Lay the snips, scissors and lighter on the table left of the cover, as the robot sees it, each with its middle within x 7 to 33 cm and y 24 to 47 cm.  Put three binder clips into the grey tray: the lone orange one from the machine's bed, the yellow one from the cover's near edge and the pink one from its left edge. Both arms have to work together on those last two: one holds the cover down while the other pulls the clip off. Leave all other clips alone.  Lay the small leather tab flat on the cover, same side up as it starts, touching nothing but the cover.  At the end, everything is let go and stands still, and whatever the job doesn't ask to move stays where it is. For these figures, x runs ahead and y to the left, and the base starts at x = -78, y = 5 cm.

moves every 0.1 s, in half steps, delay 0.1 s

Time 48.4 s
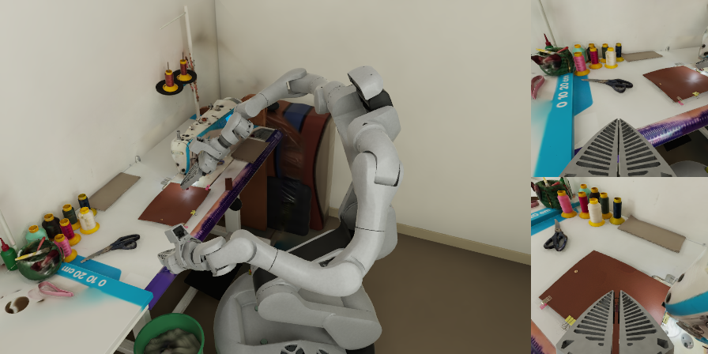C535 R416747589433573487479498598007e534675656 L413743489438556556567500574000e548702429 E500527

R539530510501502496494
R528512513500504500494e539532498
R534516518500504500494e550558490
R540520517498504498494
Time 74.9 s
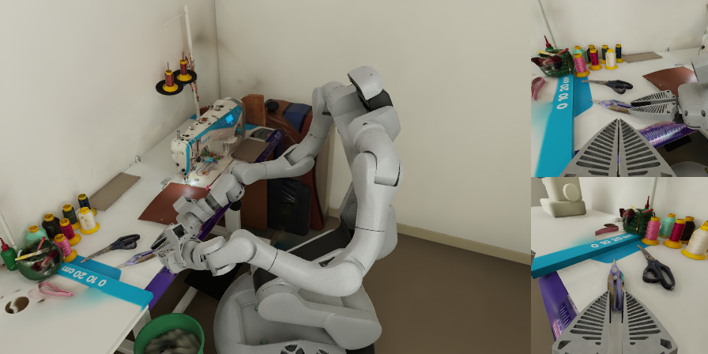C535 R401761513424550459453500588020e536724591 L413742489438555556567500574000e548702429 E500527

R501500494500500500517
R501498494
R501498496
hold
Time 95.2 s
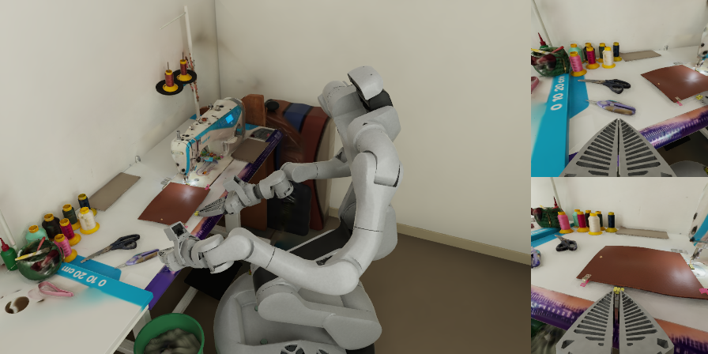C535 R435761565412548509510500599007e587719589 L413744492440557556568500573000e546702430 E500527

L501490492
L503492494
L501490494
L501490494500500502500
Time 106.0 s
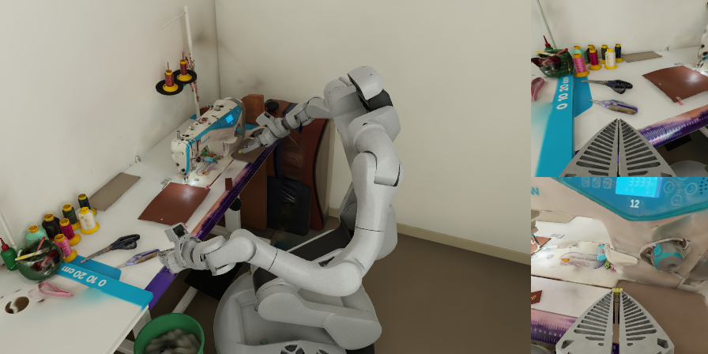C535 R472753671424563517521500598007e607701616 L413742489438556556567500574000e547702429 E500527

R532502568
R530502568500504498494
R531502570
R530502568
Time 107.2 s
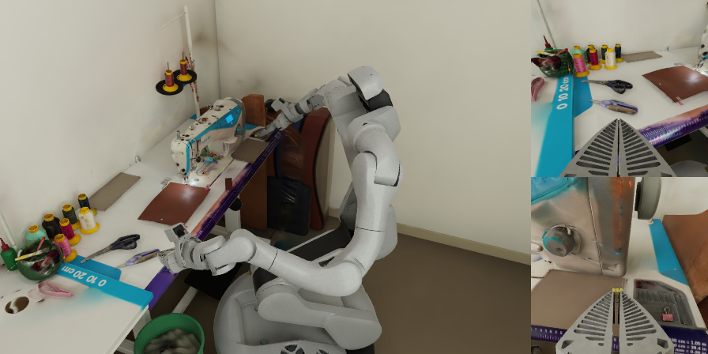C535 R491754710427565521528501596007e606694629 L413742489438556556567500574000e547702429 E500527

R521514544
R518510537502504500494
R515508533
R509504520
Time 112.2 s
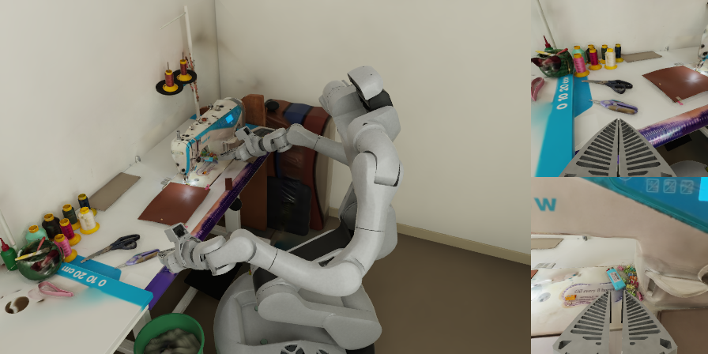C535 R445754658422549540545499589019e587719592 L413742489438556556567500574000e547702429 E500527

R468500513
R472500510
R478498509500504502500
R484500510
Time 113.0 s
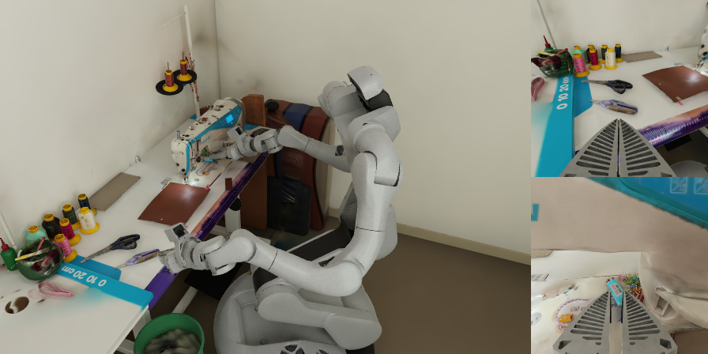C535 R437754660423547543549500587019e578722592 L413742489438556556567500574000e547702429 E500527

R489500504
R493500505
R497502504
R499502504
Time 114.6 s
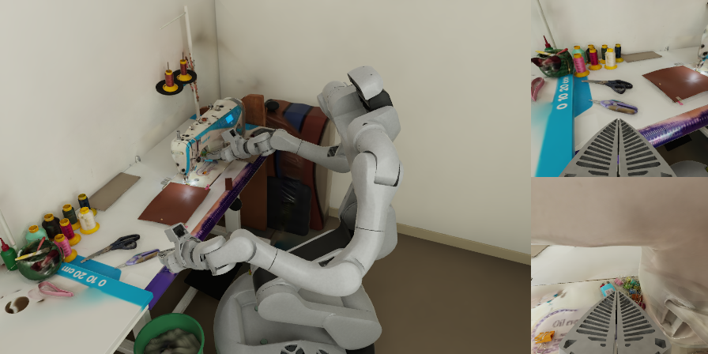C535 R430759666423545545550500586000e572724594 L413742489438556556567500574000e547702429 E500527

R502512488
R505512483
R508512473
R511512467
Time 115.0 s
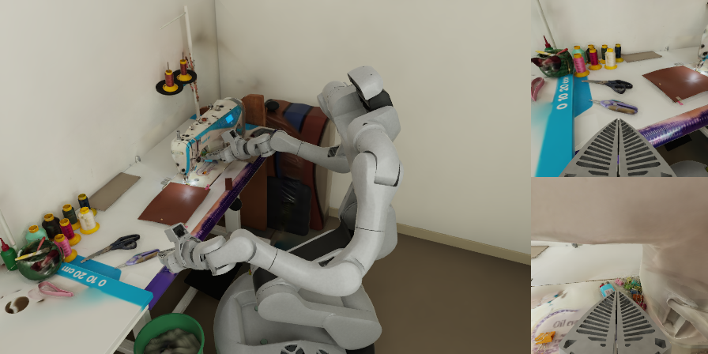C535 R430759665423544545550500586000e572724593 L413742489438556556567500574000e547702429 E500527

R514512466
R514512466
R514512466
R514512466
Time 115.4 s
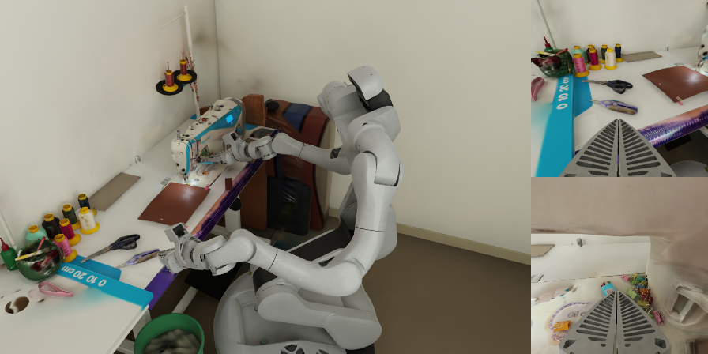C535 R431759660423544545550500586000e575723590 L413742489438556556567500574000e547702429 E500527

R512500478
R508486487
R509482493498484498514
R512484498498470500513
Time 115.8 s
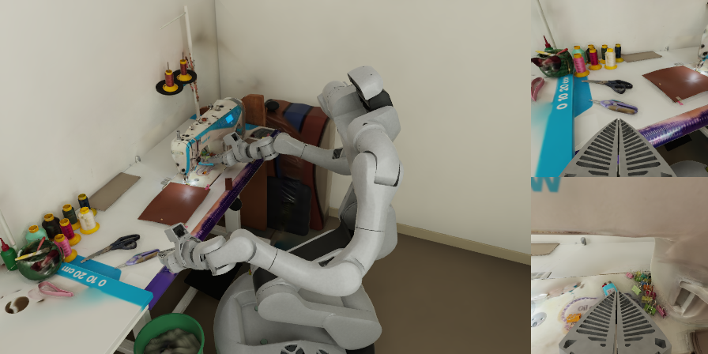C535 R432757657422545543549500587001e577723590 L413742489438556556567500574000e547702429 E500527

R518492499500468498524
R517496497500472498514
R513500496500476498508
R512502498500478498515
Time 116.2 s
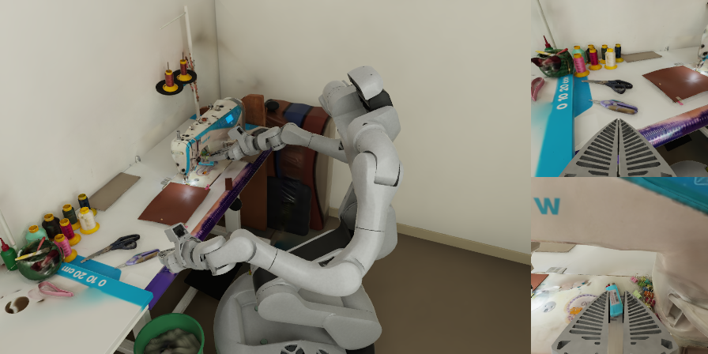C535 R435754657415545527530500595024e584720602 L413742489438556556567500574000e547702429 E500527

R512502498498478500514
R512502498498476500508
R511504498500486498500
R507504497
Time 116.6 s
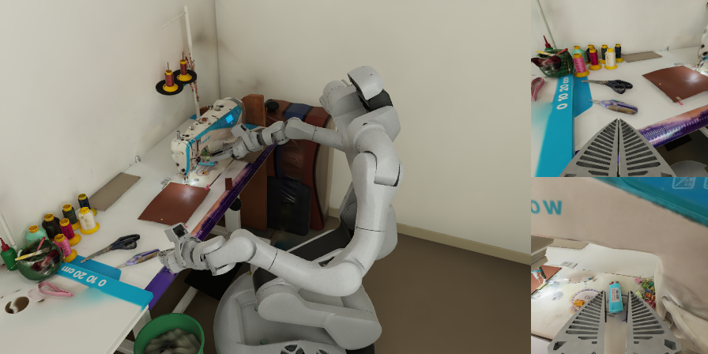C535 R436754657412546514516500599037e588716610 L413742489438556556567500574000e547702429 E500527

R503502494
R503502494
R503502494
R501502496
hold
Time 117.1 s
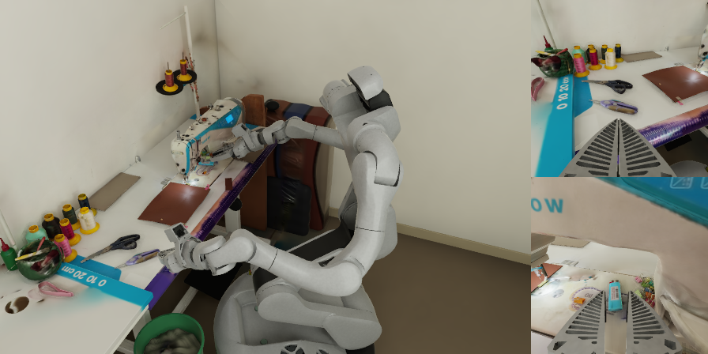C535 R437754657412546514515499599037e588716611 L413742489438556556567500574000e547702429 E500527

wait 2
R490520498
R482536499500502500500
R483524505
R489512506
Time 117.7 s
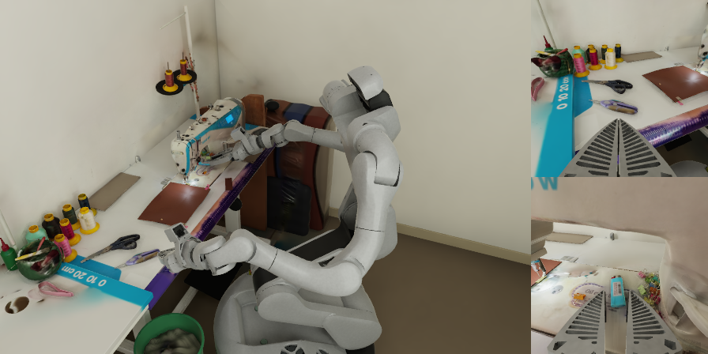C535 R435759656413547513515500599037e587716610 L413742489438556556567500574000e547702429 E500527

R493512505
R495508503500500502463
R496500501500500502463
R498498502500500500478
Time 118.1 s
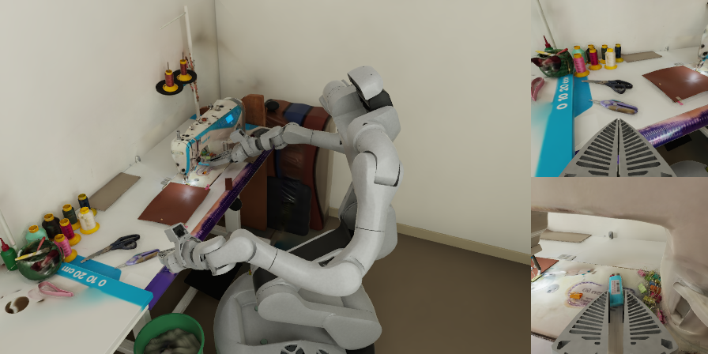C535 R435761656412546514516501599023e586717610 L413742489438556556567500574000e547702429 E500527

R498498502502500500478
R498498502502500500478
R500488498
R503480496
R508466491
R514458488
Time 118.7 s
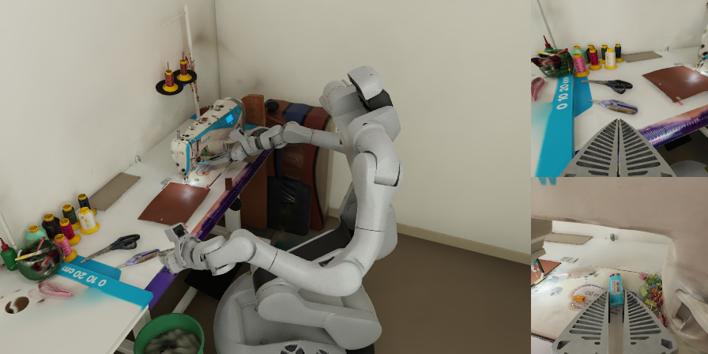C535 R434758655412546514516500599023e586717610 L413742489438556556567500574000e547702429 E500527

R509472491
R506492499
R503500505
R503500505
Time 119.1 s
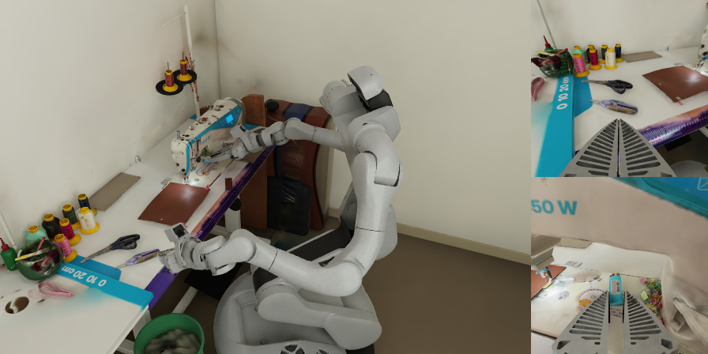C535 R436754654412546514516500599023e588716610 L413742489438556556567500574000e547702429 E500527

hold
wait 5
R507498471500496500490
R512496441500490500490
R514498425500488500490
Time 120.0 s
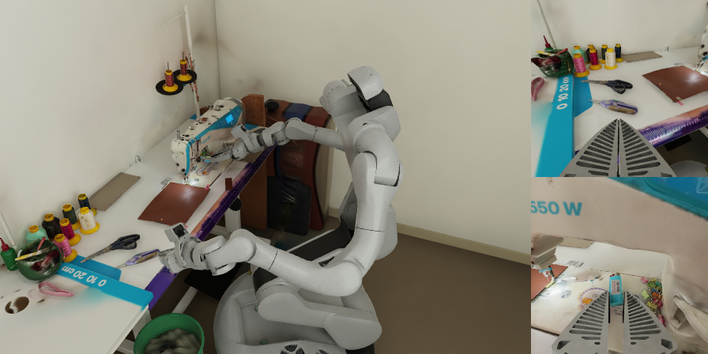C535 R437754651412546513514500599023e590716609 L413742489438556556567500574000e547702429 E500527

R516500428500488500490
R516500426500488500490
R516500428500486500490
R512498427502488500490
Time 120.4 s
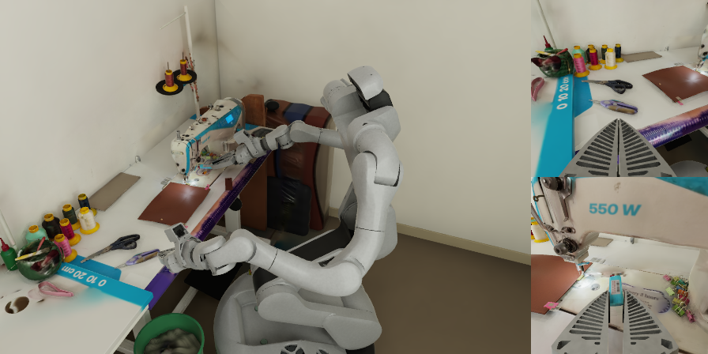C535 R440753636411546505506501600023e595713607 L413742489438556556567500574000e547702429 E500527

R508500426502488500490
R503498430500488500490
R497498431502490500490
R492498426502490500490
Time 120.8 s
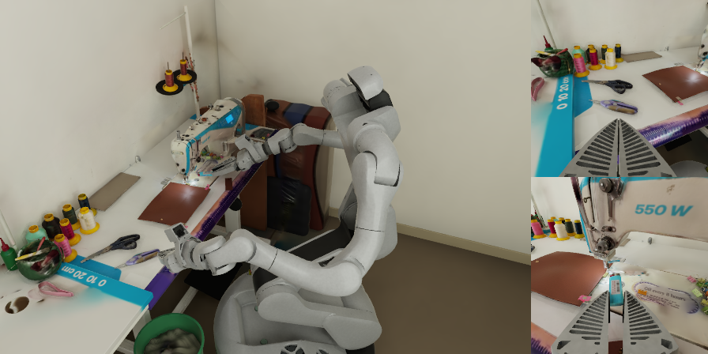C535 R441753622411546498498501600023e599711606 L413742489438556556567500574000e547702429 E500527

R491500430500490498490
R485498431502492500490
R475496429502492500490
R472496433502492500490
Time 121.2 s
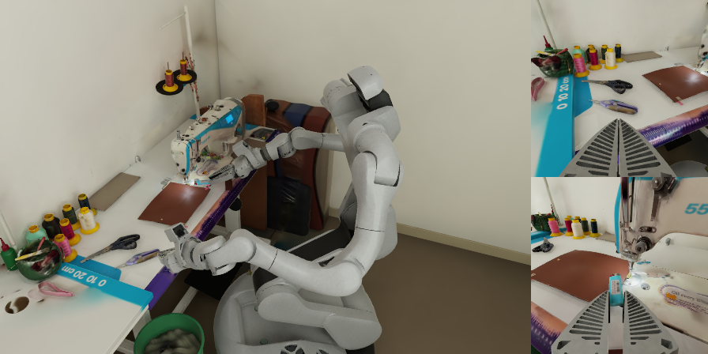C535 R439754608412546493492501600023e598712605 L413742489438556556567500574000e547702429 E500527

R472494435502492502490
R471494430502492502490e470520483
R472496435502494500490e468520483
R470496434500494500490
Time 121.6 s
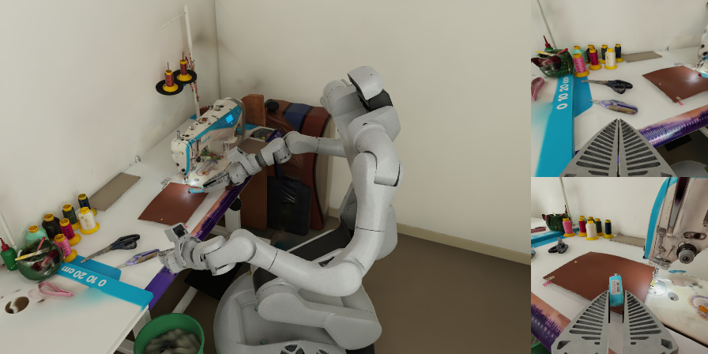C535 R434754594412546488487501599023e593715603 L413742489438556556567500574000e547702429 E500527

R468494432502494502490
R470496436502494502490
R472498437502494500490
R470498434502492500490
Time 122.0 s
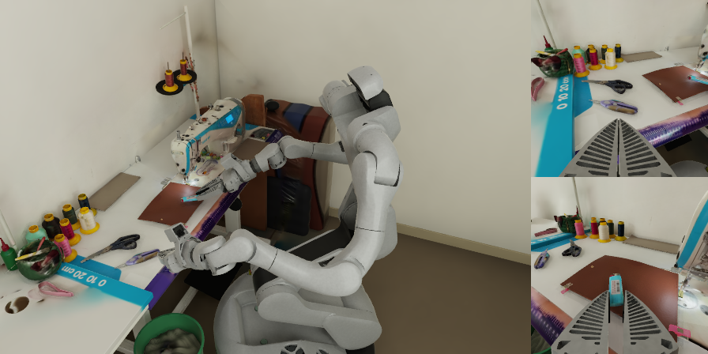C535 R429753580413546484483501598023e587719601 L413742489438556556567500574000e547702429 E500527

R470496434502492500490
R470496436502494500490
R470496434502494502490
R470496436502494502490
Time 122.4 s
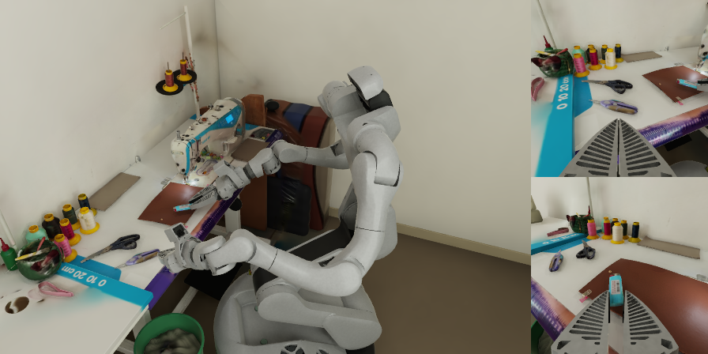C535 R425753566414546480478501597023e579722598 L413742489438556556567500574000e547702429 E500527

R470496436500494500490
R470496434500494500490
R470496436502494502490
R470498436502494502490
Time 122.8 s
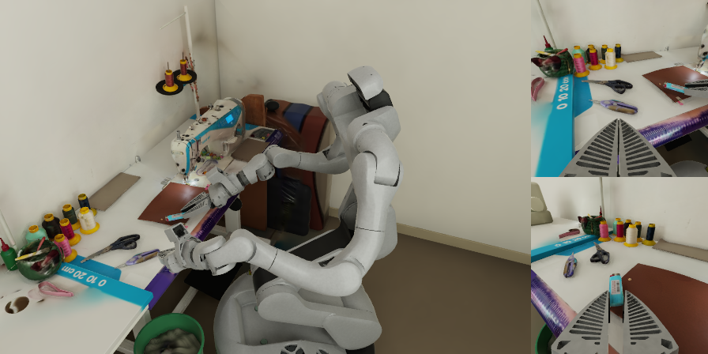C535 R420753553415546476473501596023e572724594 L413742489438556556567500574000e547702429 E500527

R468500434502494500490
R469500438502494500490
R479496464
R482504473502496502490
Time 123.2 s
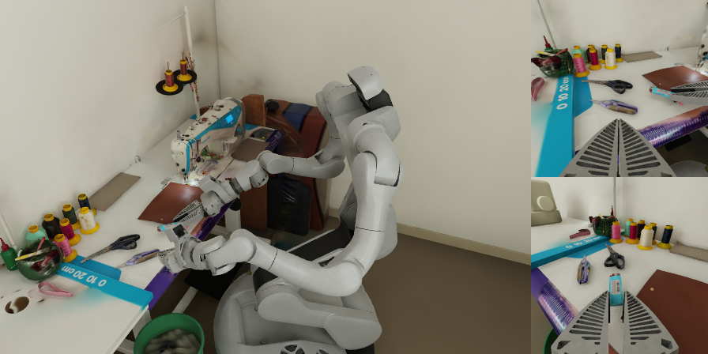C535 R415754541416546472469501595023e565725590 L413742489438556556567500574000e547702429 E500527

R483514469
R483512467502496502490
R484506473500496502490
R488508484
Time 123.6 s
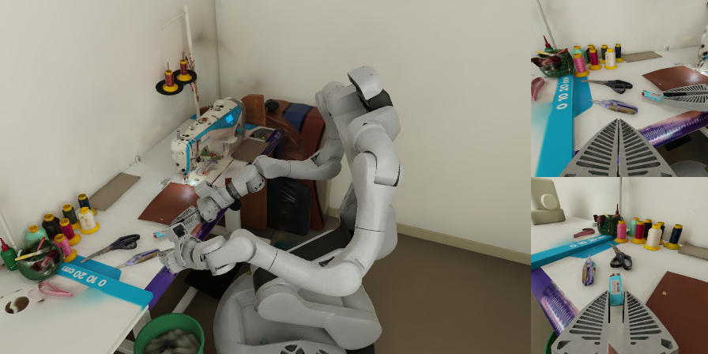C535 R412757535416546471467501594023e562726588 L413742489438556556567500574000e547702429 E500527

R492510487
R496512489
R495508491
R497506491
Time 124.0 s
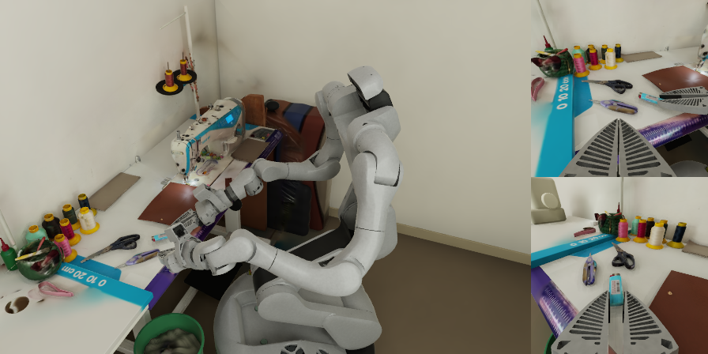C535 R411759534416546470467501594023e561726587 L413742489438556556567500574000e547702429 E500527

R498506489
R496508489502498500490
R495506493
R497500495502498500516
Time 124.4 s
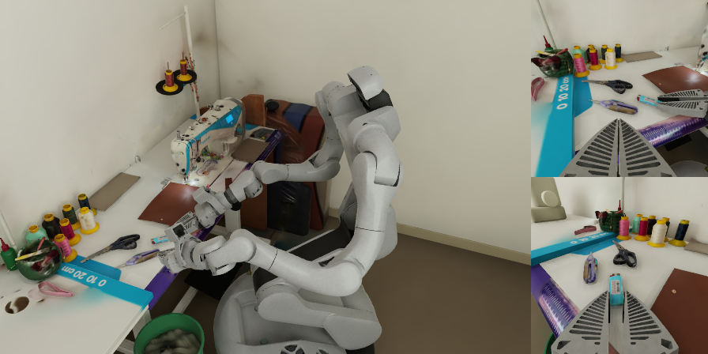C535 R411761533417546470467501594023e560726587 L413742489438556556567500574000e547702429 E500527

R499496496502498502516
R499496496502498502515
R501498496
R501500496
